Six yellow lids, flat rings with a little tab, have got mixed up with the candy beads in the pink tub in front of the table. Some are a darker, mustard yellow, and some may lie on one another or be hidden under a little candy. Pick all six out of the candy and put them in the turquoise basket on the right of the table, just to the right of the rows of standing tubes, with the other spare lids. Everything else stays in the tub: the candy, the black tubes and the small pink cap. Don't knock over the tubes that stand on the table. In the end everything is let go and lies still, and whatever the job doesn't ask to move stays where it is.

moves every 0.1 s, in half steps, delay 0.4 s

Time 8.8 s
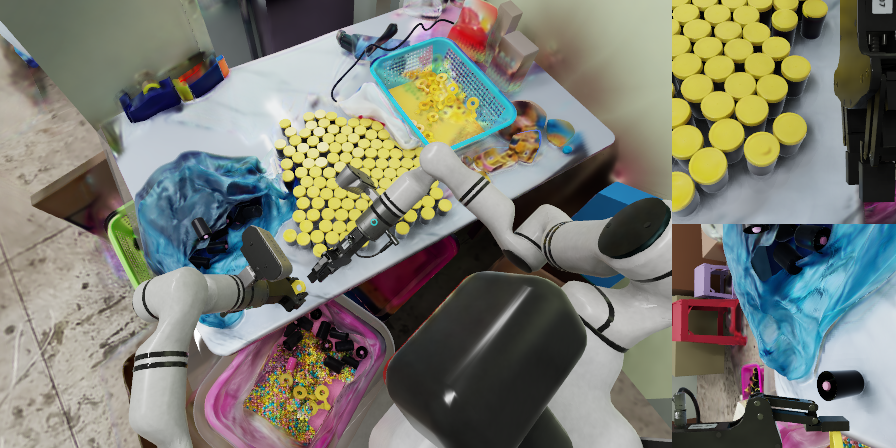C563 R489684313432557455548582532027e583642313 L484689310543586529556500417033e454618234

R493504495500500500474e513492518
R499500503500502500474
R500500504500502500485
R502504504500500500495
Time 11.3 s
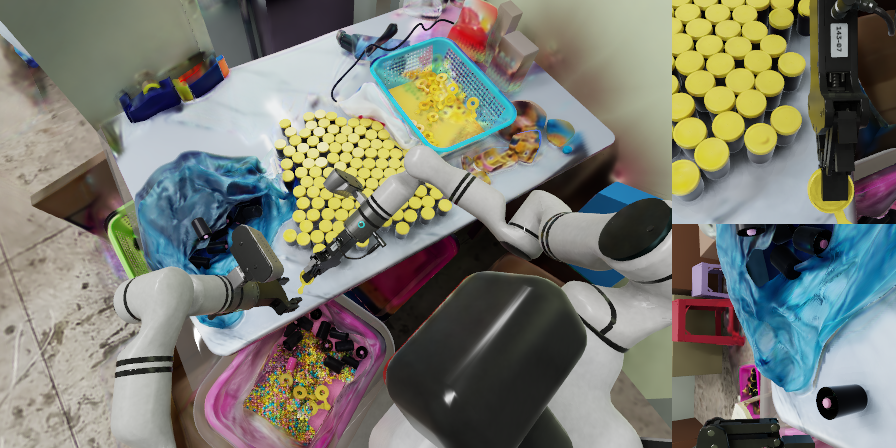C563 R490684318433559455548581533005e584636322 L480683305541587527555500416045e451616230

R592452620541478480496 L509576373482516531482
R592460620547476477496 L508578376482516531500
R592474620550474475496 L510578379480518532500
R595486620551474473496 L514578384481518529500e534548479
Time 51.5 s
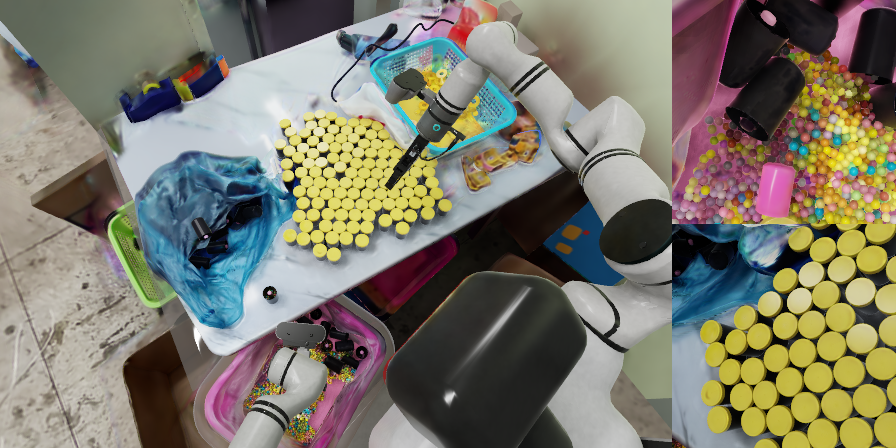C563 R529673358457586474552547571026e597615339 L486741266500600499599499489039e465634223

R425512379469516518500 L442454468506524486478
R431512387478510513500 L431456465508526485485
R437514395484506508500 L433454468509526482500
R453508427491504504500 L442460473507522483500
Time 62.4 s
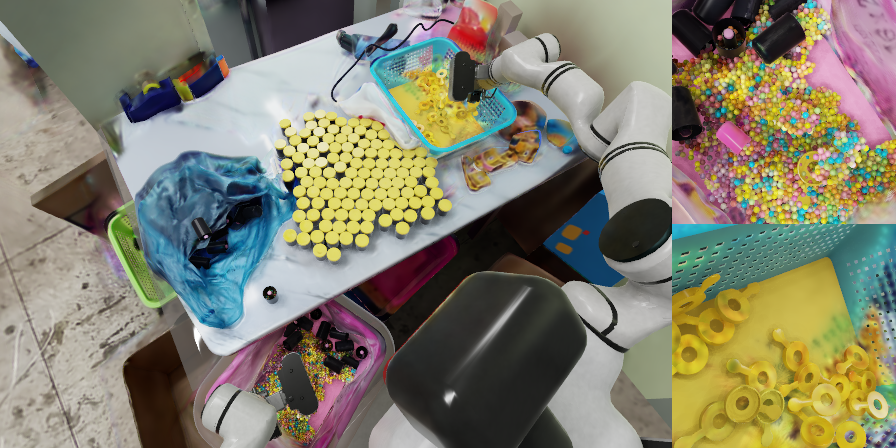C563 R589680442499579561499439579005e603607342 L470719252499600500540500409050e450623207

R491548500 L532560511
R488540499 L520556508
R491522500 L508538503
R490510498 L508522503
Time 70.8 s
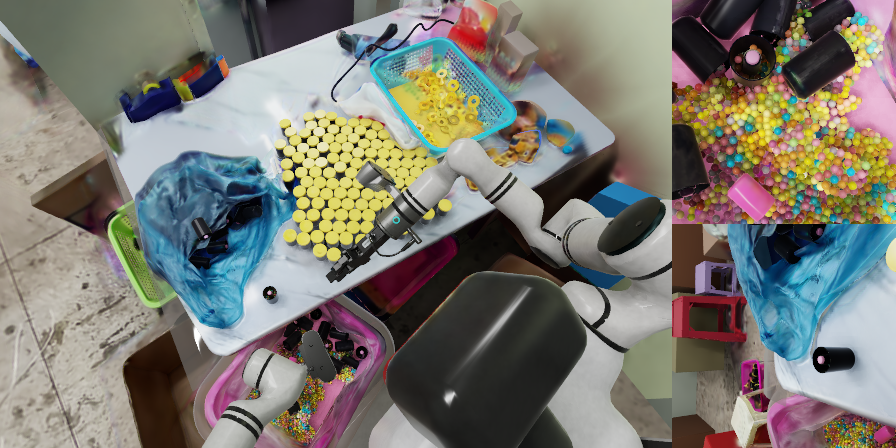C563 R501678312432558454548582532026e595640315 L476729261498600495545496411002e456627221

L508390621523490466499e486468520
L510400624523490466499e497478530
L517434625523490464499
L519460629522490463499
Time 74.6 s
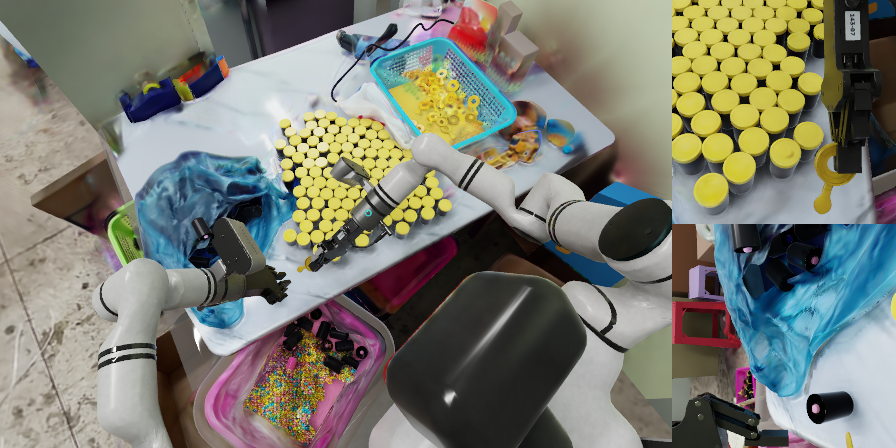C563 R494682324435561455549579537005e588631327 L476680312548582532555500417026e450612235

R599462638555474471496 L496492500
R601478637557472470496
R598486637557472470496
R602496635557474470496
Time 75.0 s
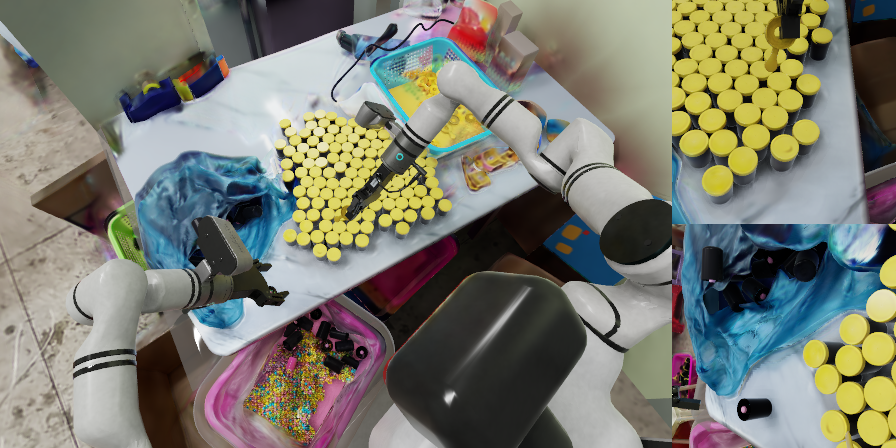C563 R514673351450580467551558563005e591615340 L473675310547582532555500417064e448609233

R600496636557474470496
R602498635557474470496e528488497
R602498635557474470496e534500492
R600500631553474472496
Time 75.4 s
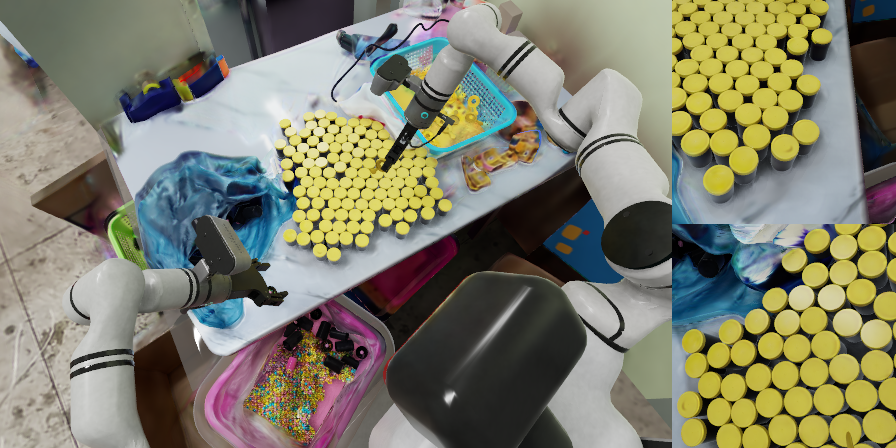C563 R534670379473596495543516589005e593603346 L473675310548582532555500417064e448609233

R602500630553474472496
R603508628548478474496
R601518624540480478496
R584534603530488483496
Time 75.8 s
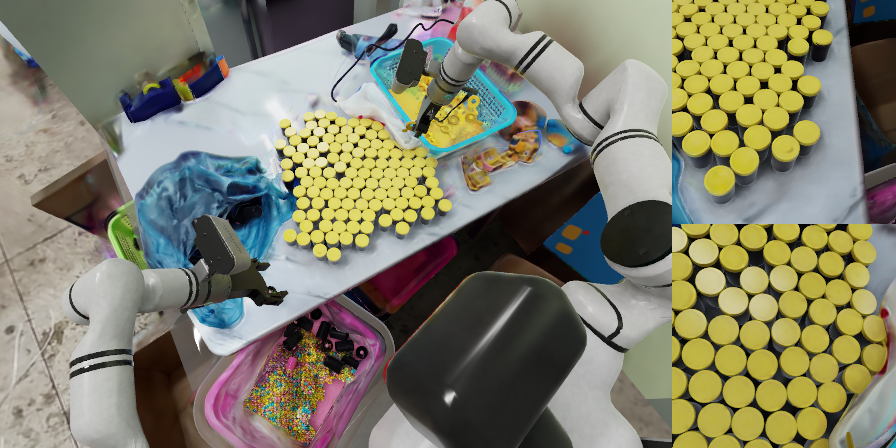C563 R554670407491595531522471593005e600600345 L473675310548582532555500417064e448609233

R566546579522492489496
R532540542511494495496
R520530517
R503516505
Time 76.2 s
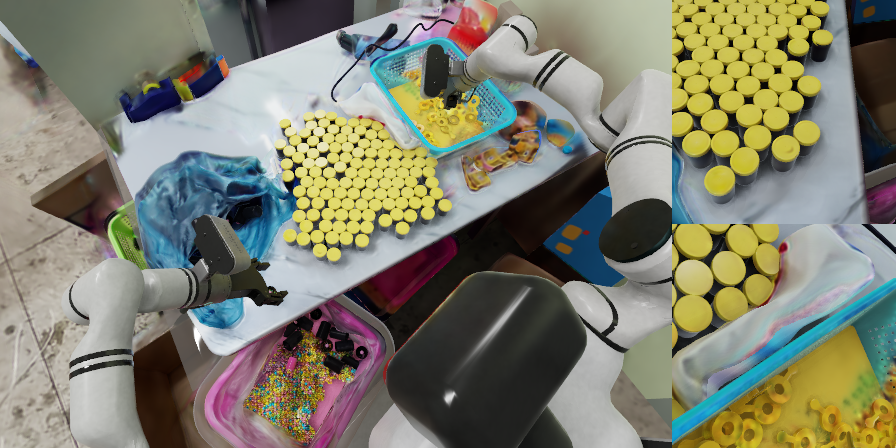C563 R574672432499582558502442582005e605603343 L473675310548582532555500417064e448609233

R498508501
R495502498
R496502497
R497502499
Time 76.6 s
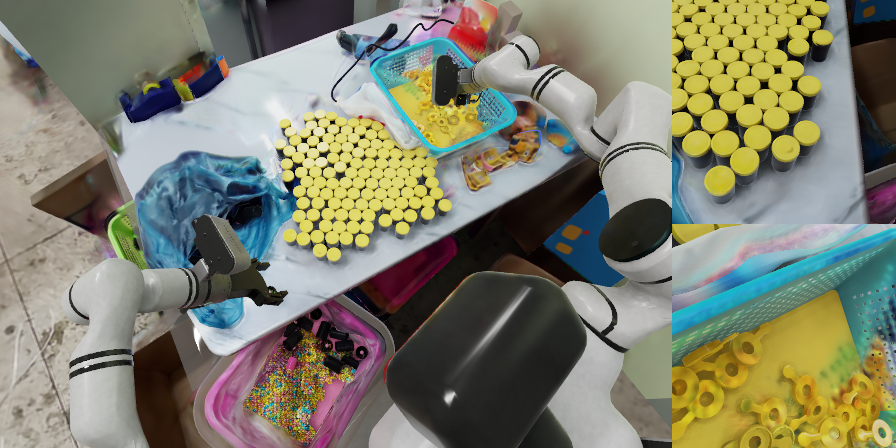C563 R579678438500579562499438579005e605606342 L473675310548582532555500417064e448609233

hold
hold
hold
hold
R499508498
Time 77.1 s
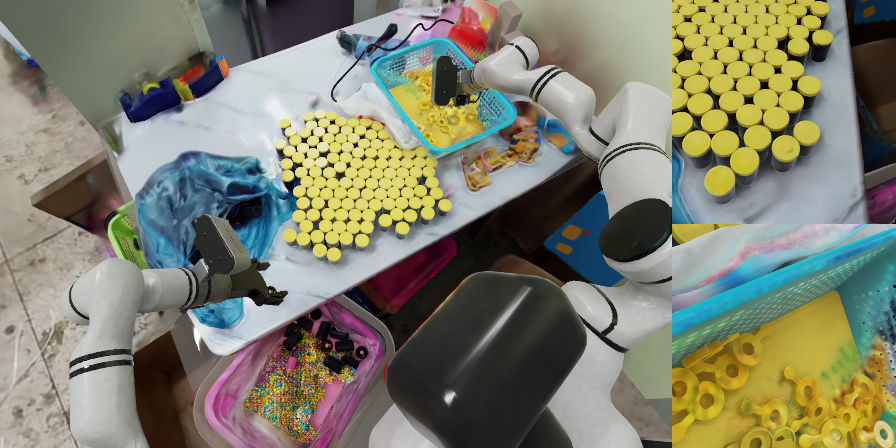C563 R579678438499579561499439579005e604606342 L473675310548582532555500417064e448609233

R499514498
R499532498
R499546498
R496558497
R495558498
R495550498
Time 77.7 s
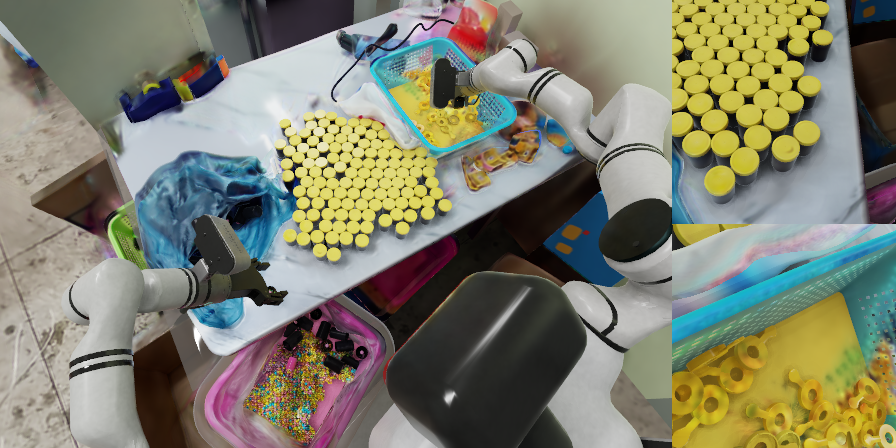C563 R578681438499579562499438579005e603608341 L473675310548582532555500417064e448609233

R496542500
R496524500
R497510499
R496500502501500502522
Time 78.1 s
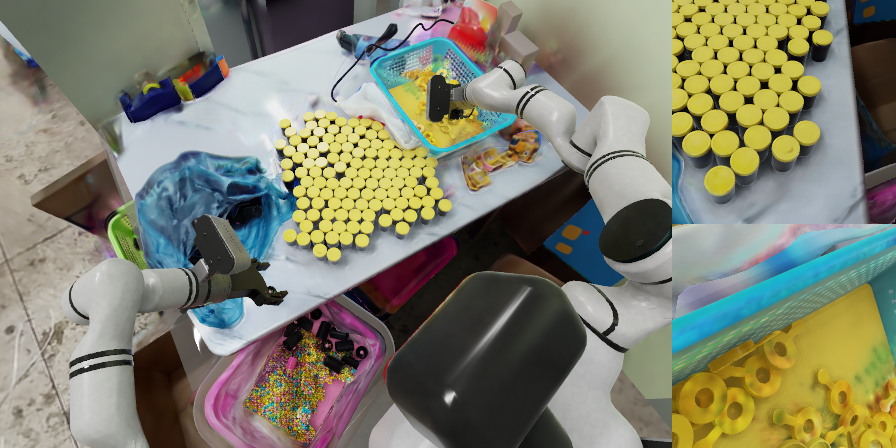C563 R578692438500579561499439579005e599612341 L473675310548582532555500417064e448609233

R498498501500500500522
R500480500500500500518
R500462500
R506442504502500499539
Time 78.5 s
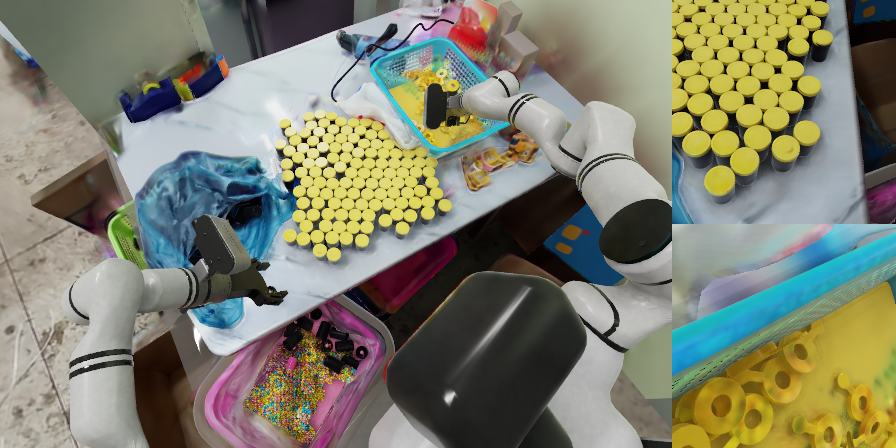C563 R578695438499579561499439579015e598613341 L473675310548582532555500417064e448609233

R510434502502500499538
R507444505502500499527
R508460503500502500508
R504482500
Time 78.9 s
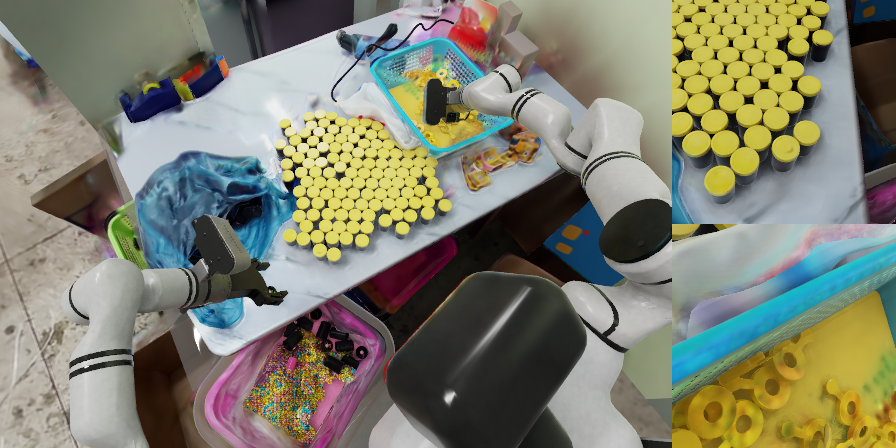C563 R577689437499579561499439579038e600611341 L473675310548582532555500417064e448609233

R502490504
R504498500
R504500500
hold
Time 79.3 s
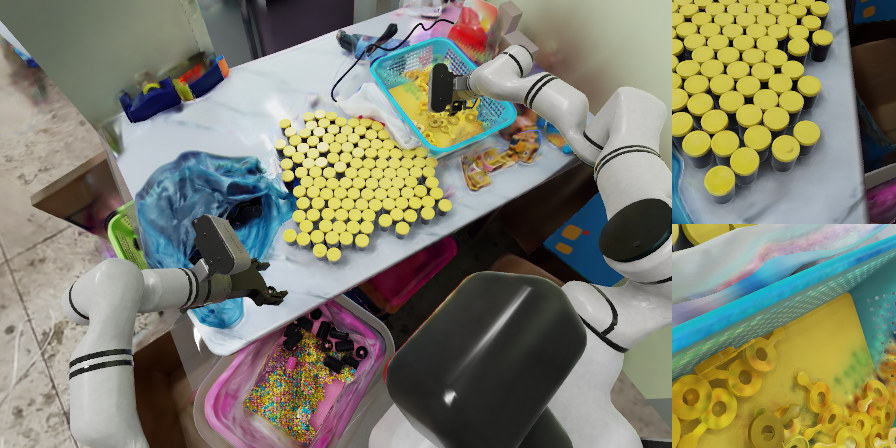C563 R577681438499579562499438579064e603608341 L473675310548582532555500417064e448609233

hold
hold
hold
hold
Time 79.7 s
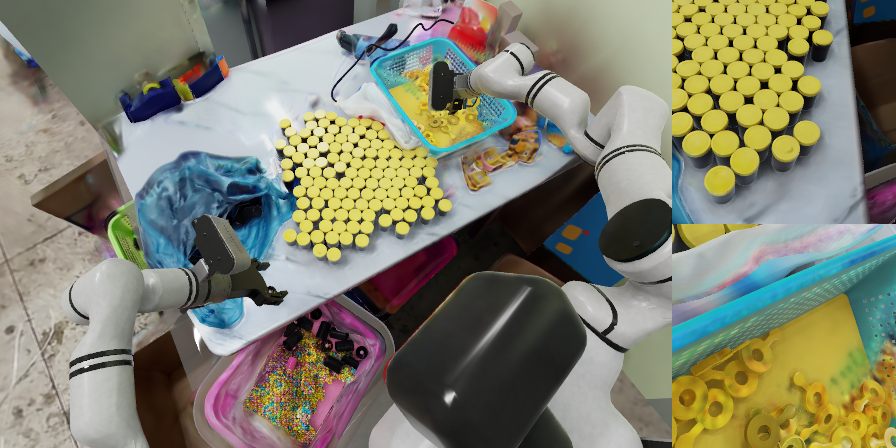C563 R577681438499579561499439579064e603608341 L473675310548582532555500417064e448609233

hold
hold
hold
hold
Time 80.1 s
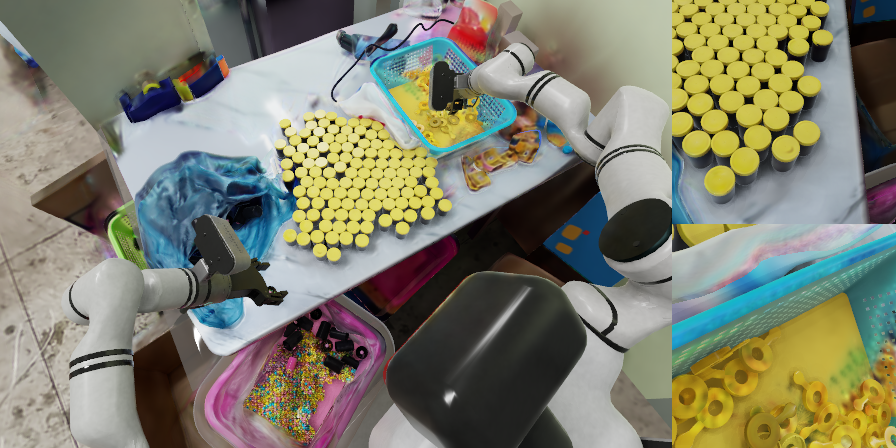C563 R578681438499579561499439579064e604608341 L473675310548582532555500417064e448609233

hold
hold
hold
hold
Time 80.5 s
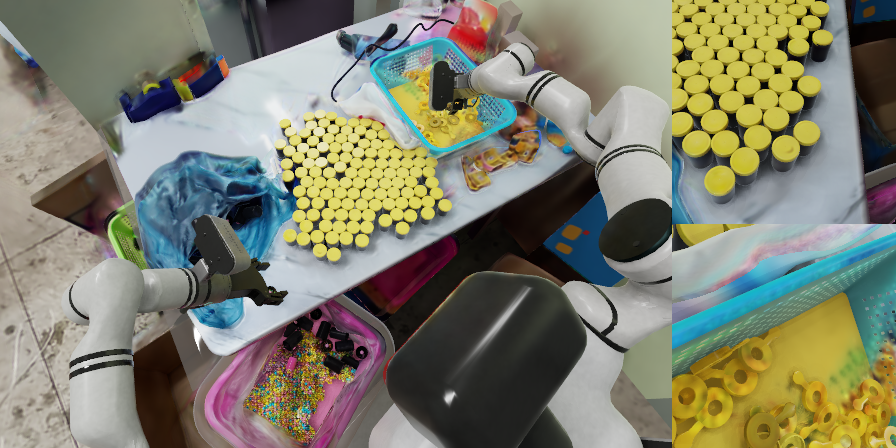C563 R578681438499579561499439579064e604608341 L473675310548582532555500417064e448609233

done
